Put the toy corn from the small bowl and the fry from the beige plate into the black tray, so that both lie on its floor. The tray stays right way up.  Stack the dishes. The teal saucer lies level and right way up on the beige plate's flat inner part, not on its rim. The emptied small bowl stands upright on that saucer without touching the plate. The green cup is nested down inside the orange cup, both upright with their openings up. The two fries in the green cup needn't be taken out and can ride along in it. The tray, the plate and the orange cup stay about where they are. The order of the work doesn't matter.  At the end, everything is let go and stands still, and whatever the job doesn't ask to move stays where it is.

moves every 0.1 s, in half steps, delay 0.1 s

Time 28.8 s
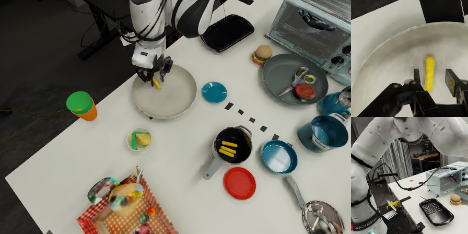C563 R483660368500600500589500546040e532524449

R499512496
R499510496
R499510496
R497506497
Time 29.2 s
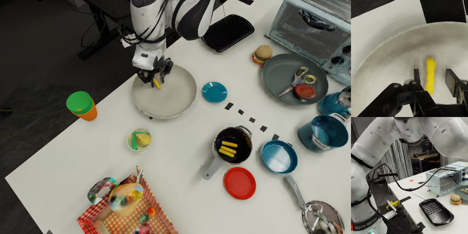C563 R483662368500600500589500546040e532525448

R497504497
R497502497
R499500496
R499500496
hold
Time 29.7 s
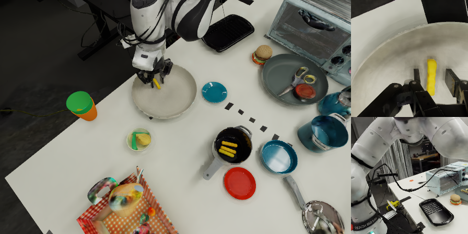C563 R482662368500600500589500546040e532525448

hold
hold
hold
hold
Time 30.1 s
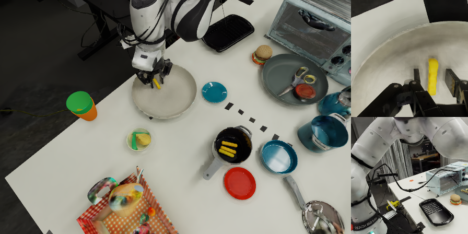C563 R482662368500600500588500547040e532525448

hold
R502498500500500500460
R502498500500500500460
R502498501500500500463
R500498502500500500472
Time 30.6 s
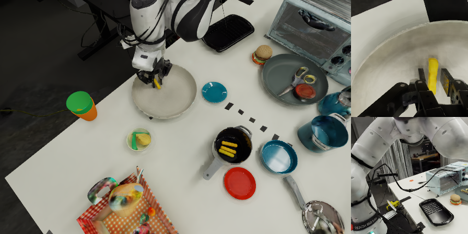C563 R482662368500600500588500547023e532525448

R501500504500500500482
R501500504500500500490
R501500504500500500490
R501500504500500500490
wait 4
R501482504
R501464504
R516430517500494500490
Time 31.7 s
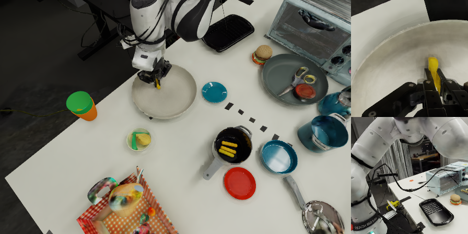C563 R482662367500600499588500547010e532524448

R530400530502486500490
R550400552502478500490
R566414568504474499490
R573434581506472499490
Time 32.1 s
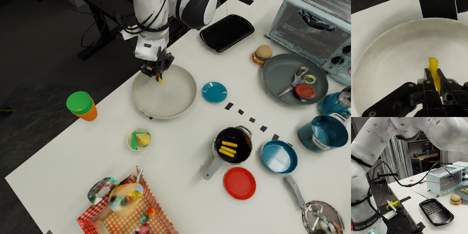C563 R486652369500600497585502552010e533518454

R549456566506480499490
R545466565504480501490
R545472565502478501490
R552472570502474501490
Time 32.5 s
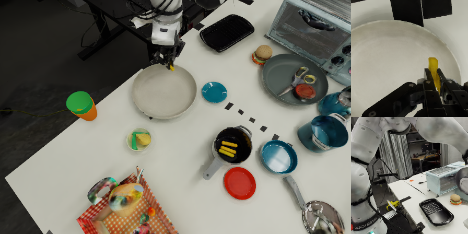C563 R496647378501600499579500561010e535510464

R542474554502480501490
R546476555500480502490
R549478558500478502490
R555480565500474502490
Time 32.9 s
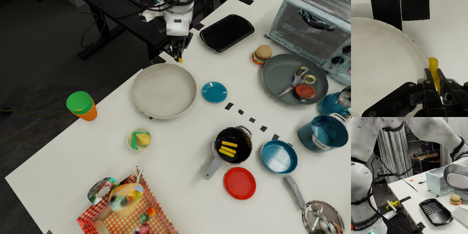C563 R505646387500600500571500570010e535504472

R543480551500480500490
R546482553500480500490
R546482555500478500490
R554482561500476500490
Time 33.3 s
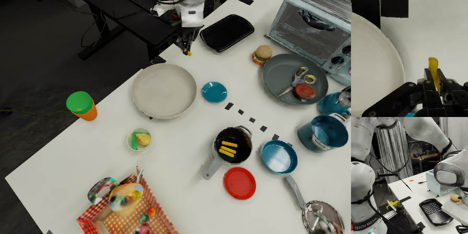C563 R513645395500600500565500576010e535501479

R542482547500480500490
R547484550502480500490
R550484552502480500490
R559484556500478500490
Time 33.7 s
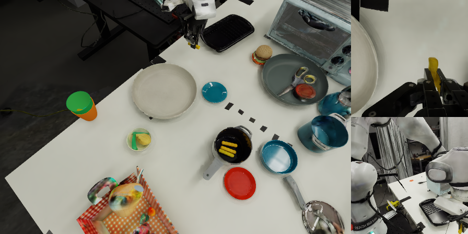C563 R521645403500600500555500583010e533497485

R545484542500484498490
R548488546500484498490
R551492549500482500490
R559492556500480500490
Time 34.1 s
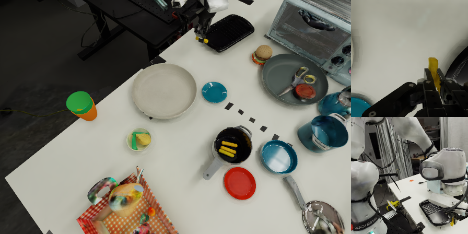C563 R529645411500600500546500589010e531495490

R547492542500486500490
R550498543500486500490
R550502545500484500490
R560508551498482500490
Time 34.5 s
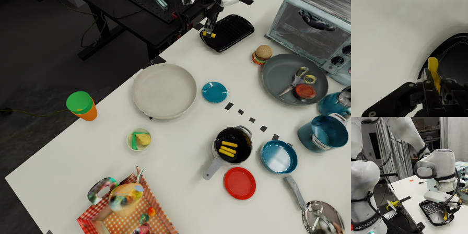C563 R538646420501600501535499594010e530493494

R546506538498486500490
R546520538498486500490
R543530533500488500490
R540532527500488498490
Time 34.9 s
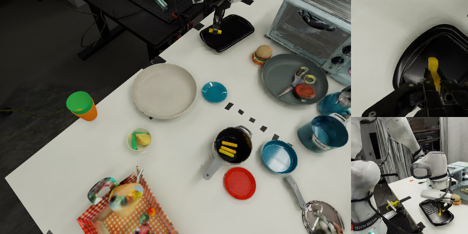C563 R545648427500600500526500597010e530493496

R524540513498492500490
R510542498
R503542489
R502540481
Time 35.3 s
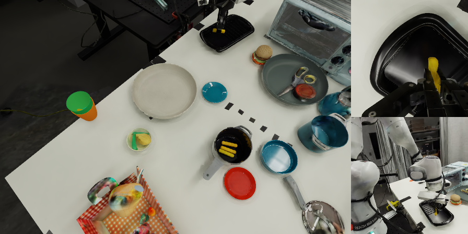C563 R550654432502600501521499598010e534495495

R503536477
R503532477
R503524477
R503522477
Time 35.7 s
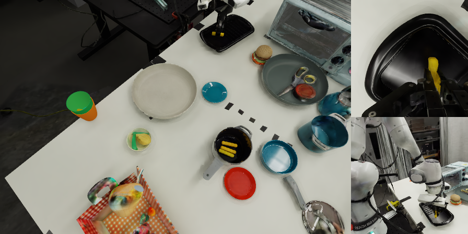C563 R549658433501600500521499598010e538498493

R503522479
R503520479
R503520479
R503518479
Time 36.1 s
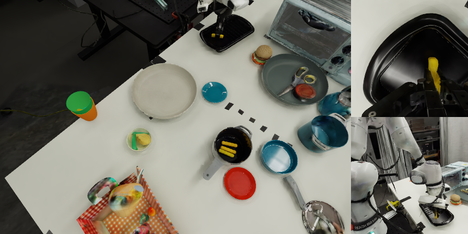C563 R549660432501600500521499598010e540500492

R503514481
R503512481
R503510481
R503508481
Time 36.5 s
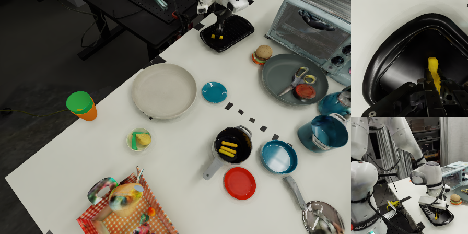C563 R549661432501600500521500598010e542501492

R503506481
R503506481
R502506483
R502506489
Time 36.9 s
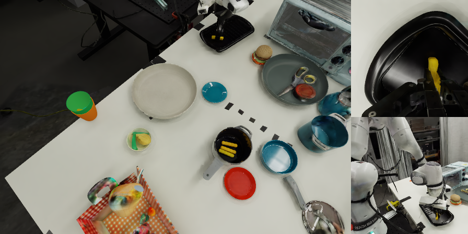C563 R550662431501600500522500598010e542502491

R501504496
hold
R501500504
R501498506
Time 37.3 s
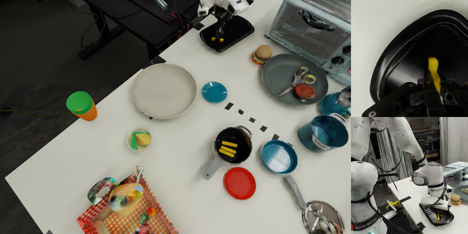C563 R550662429500600499522501598010e544503491

R501498506
R501498506
R501498506
R501498504
R500498502
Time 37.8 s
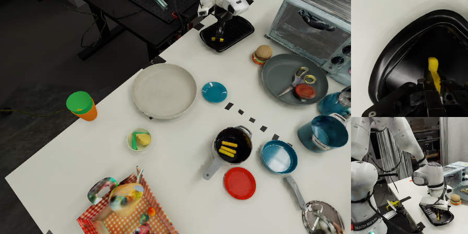C563 R550663429500600500522501598010e544503491

R500496502
hold
hold
hold
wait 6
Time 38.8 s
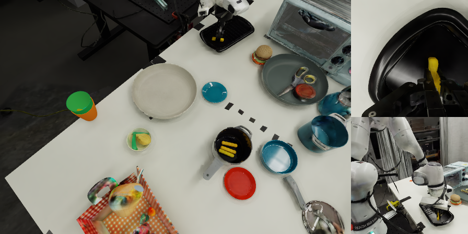C563 R550662430501600500522500598010e543503491

hold
hold
hold
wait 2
R502500500500498500522
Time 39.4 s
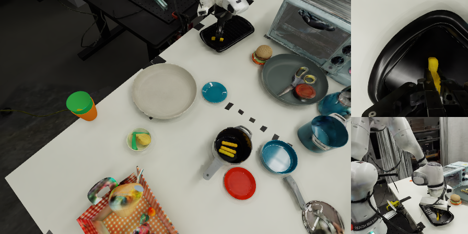C563 R550662430501600500522500598010e543502491

R502500500500498500522
R502500500500498500521
R500500500500498500512
hold
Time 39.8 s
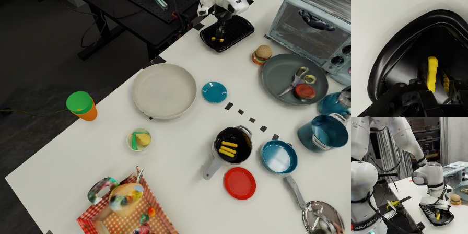C563 R550662430501600500521500598031e543502491

hold
hold
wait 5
R500482500
R500464500
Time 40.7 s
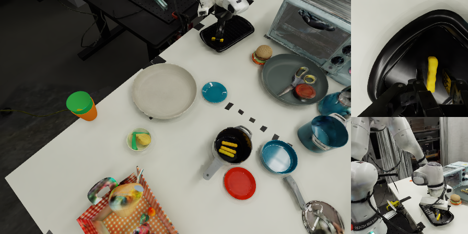C563 R550662430501600500521500598032e542502491

R496424493500502500530
R494392491500504500530
R479386466500504500528
R464392447501506498519
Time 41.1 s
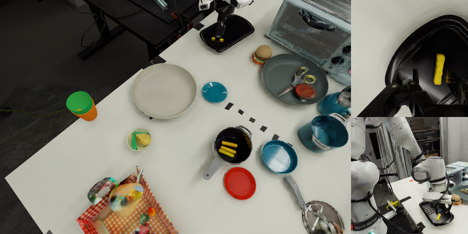C563 R548652425498600498517503598048e536497495

R456426437501506498510
R453450425500506498500
R458468420
R473478432
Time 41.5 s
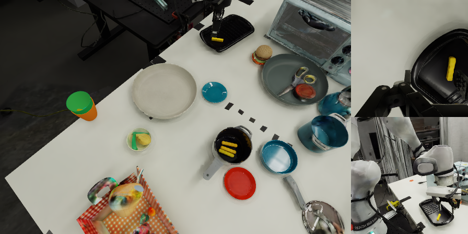C563 R540641417499600498519502598063e524490495

R473482422497498505500
R468486413495496505500
R459490401494496508500
R465494416496496509500
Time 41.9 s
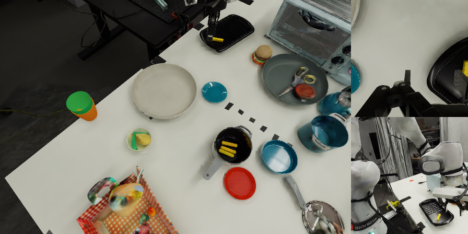C563 R534638407500600497519503598063e524491491

R463498414496498509500
R464502412496498509500
R460504403496498507500
R470506419496498507500
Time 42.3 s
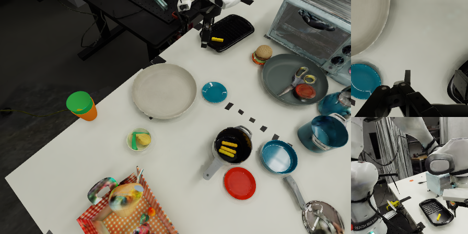C563 R529637398498600496518504598063e526493487

R469506415498498507500
R468508413498498507500
R464508402498498507500
R472510418497498505500
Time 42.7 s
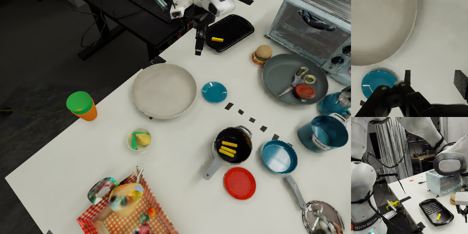C563 R522637388496600494517506598063e529496481

R469512415497498505500
R468514413497498505500
R464514404497498505500
R474514420
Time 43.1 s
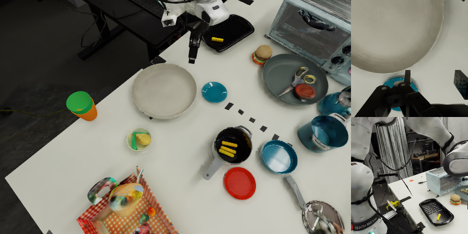C563 R516636377495600492516508598063e530500475

R471516416
R473518414499498504500
R466518403497498505500
R474520420
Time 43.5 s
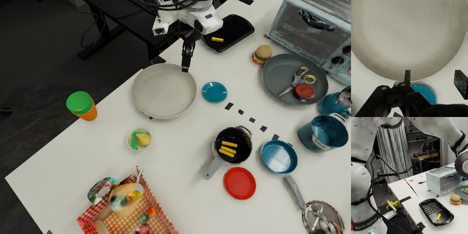C563 R509635366493599491515510598063e531504468

R474522418
R473524414499498504500
R468524405
R476524419
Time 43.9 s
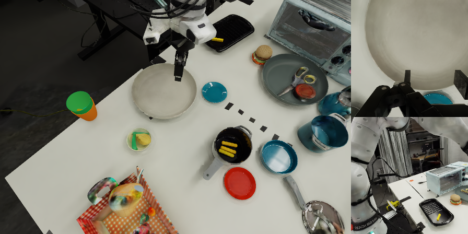C563 R503635356491599489514512598063e531509462

R473526416499498502500
R472526412
R470528404499496502500
R479528421
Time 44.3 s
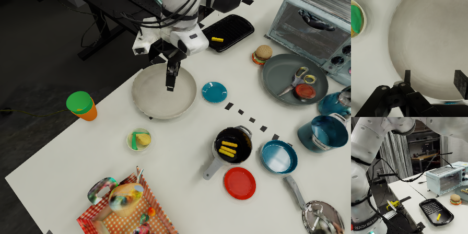C563 R496634345490599487513514598063e529514455

R478530417
R477532413500498500500
R472532404498496500500
R480534420
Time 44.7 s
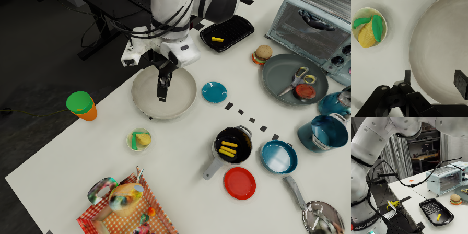C563 R491634337489598486512515598063e527519449

R478538419
R477538415500498500500
R474538403
R482540420500498500500
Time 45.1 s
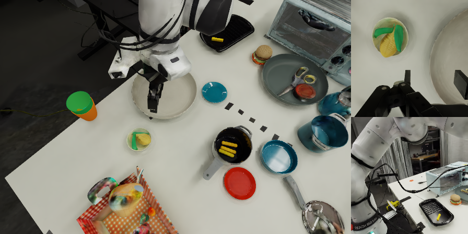C563 R484633326488598485511517598063e524525443

R482544420
R486546425502496500500
R489546429
R490546434
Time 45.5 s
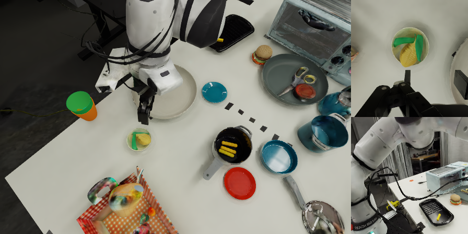C563 R479634317486598484510518598063e519532437

R498546451
R504548458
R507550463
R510550467
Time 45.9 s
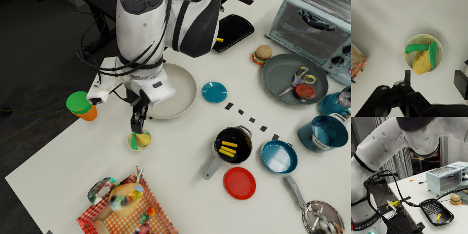C563 R475634311486598483508518598063e515538434

R511552470
R512550474
R514554480
R517556486
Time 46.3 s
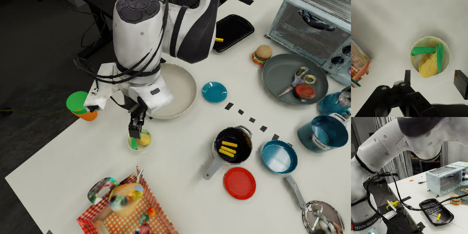C563 R474636308486598483507518598063e512542432

R520560491501504496500
R521556493501504496500
R523550492501504496500
R520544491499506496500
